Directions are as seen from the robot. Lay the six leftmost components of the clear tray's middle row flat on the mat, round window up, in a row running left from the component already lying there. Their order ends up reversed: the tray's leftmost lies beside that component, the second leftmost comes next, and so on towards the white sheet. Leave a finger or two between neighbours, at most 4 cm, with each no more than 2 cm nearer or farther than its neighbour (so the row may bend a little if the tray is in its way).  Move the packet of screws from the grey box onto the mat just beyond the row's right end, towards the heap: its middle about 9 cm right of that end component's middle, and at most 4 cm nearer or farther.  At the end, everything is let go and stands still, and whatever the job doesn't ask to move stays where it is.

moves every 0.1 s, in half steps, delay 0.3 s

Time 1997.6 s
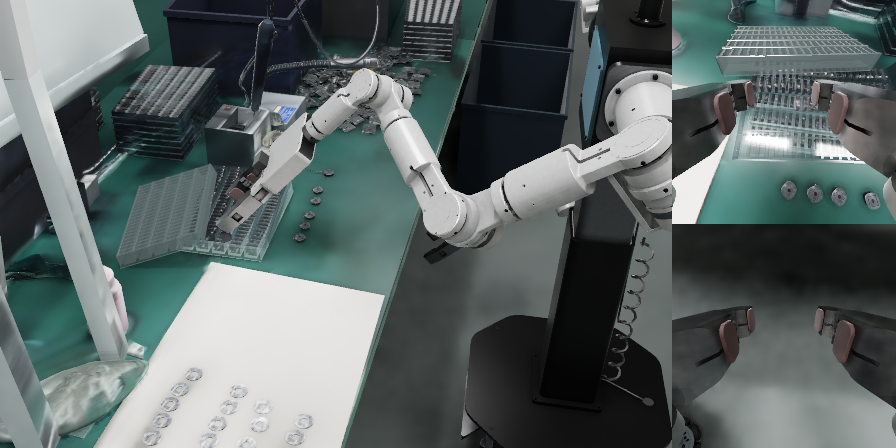C536 R576900771427567515520499598101e710772723 L442774639434574509510497599101e554728565 E500528

hold
L504500499
L506500499
L504500499
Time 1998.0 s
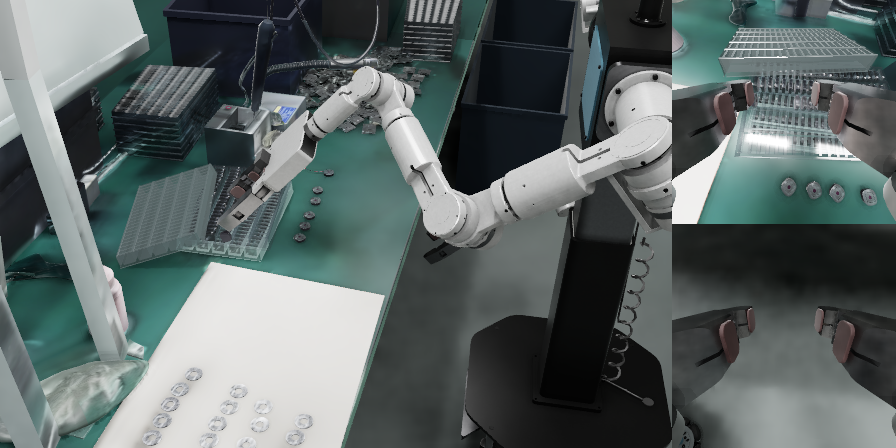C536 R576900771427567515520499598101e710772723 L442773639434574509510497599101e554728565 E500528

L500502500
L498504500
L496502501
L496502501
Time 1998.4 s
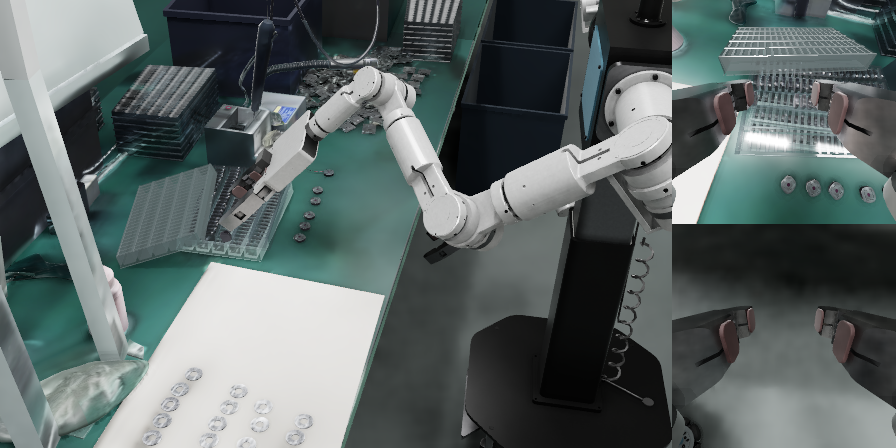C536 R576900771427567515520499598101e710772723 L443773639434574509510497599101e554728565 E500528

L496502499
L496502499
hold
hold
hold
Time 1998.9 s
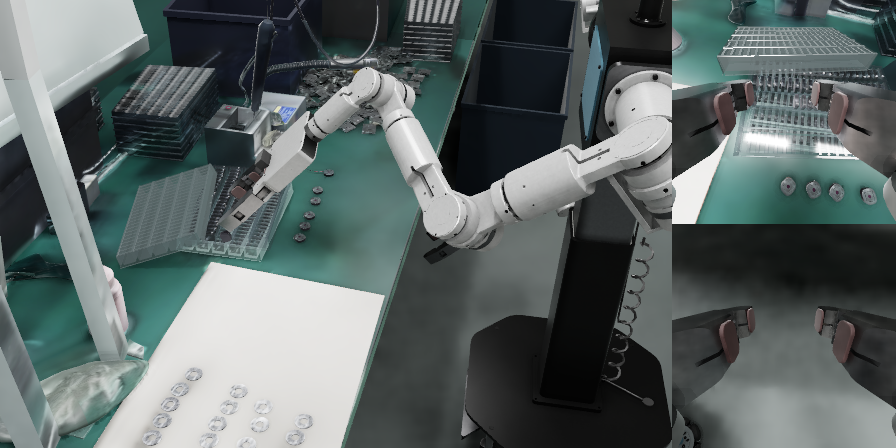C536 R576900771427567515520499598101e710772723 L442774639434574509511497599101e554728565 E500528

hold
L500502500
L500504502
L500504502
L500504500
L500504500
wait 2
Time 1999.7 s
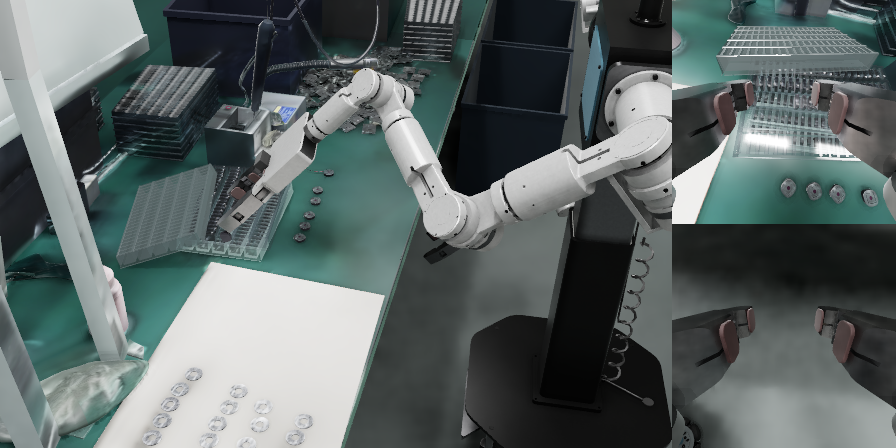C536 R576900771427567515520499598101e710772723 L442774639434574510511497599101e554728565 E500528

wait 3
L500502502
L498504502
L498504500
L498504500
hold
hold
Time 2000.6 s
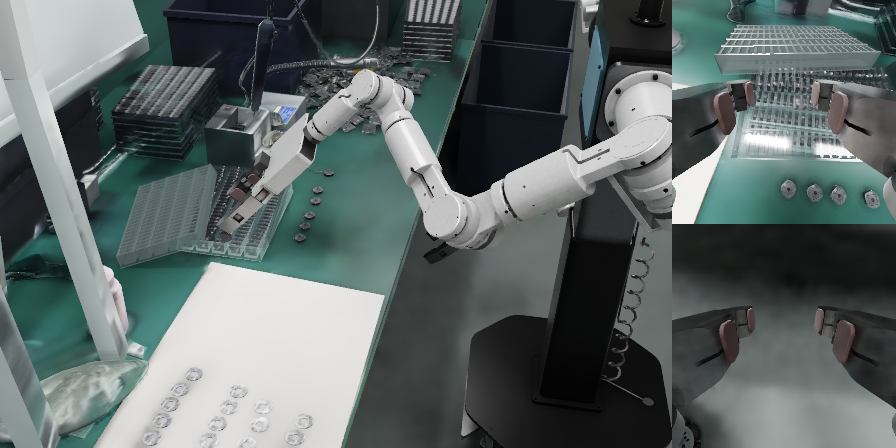C536 R576900771427567515520499598101e710772723 L442775639434574510511497599101e554728565 E500528

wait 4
L498502500
hold
hold
L498500500
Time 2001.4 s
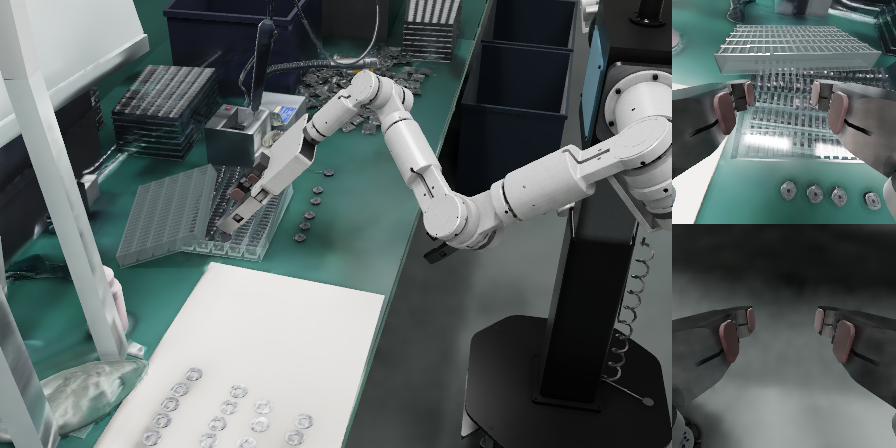C536 R576900771427567515520499598101e710772723 L441775639433574509510497599101e554728565 E500528

L496500501
L496498501
hold
hold
hold
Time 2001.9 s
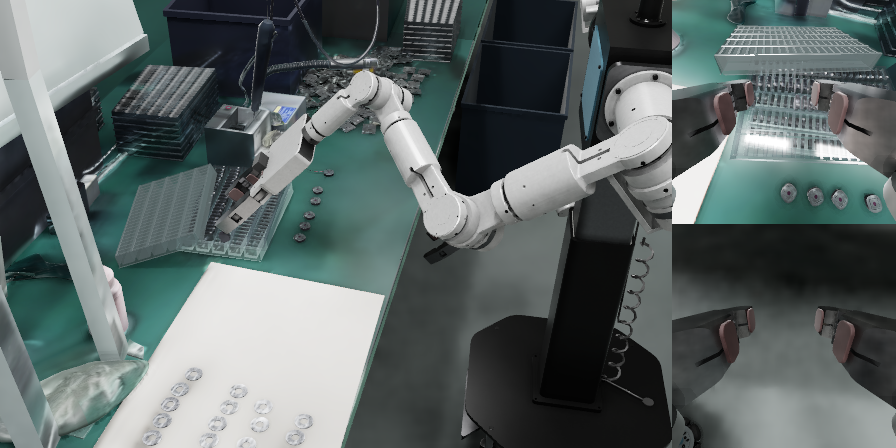C536 R576900771427567515520499598101e710772723 L441775639433574509510497599101e554728565 E500528

hold
L498498500
L496498501
L496496501
L496496501
L496496501
L498496500
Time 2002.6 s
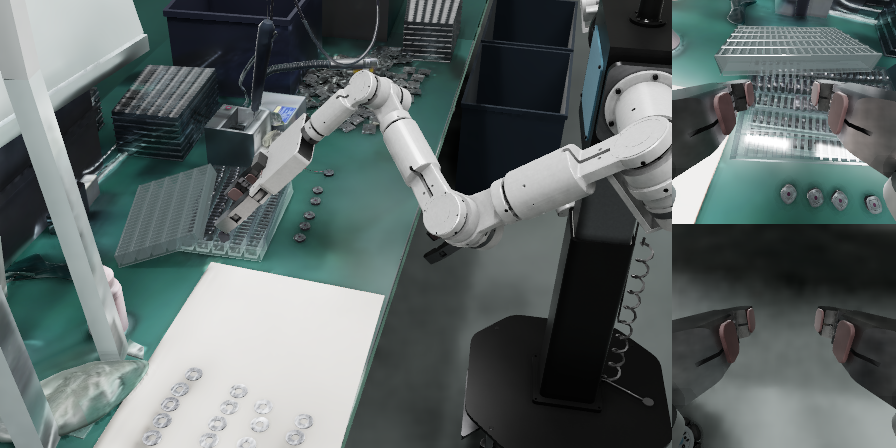C536 R576900771427567515520499598101e710772723 L440775639433574509510497599101e554728566 E500528

hold
hold
hold
hold
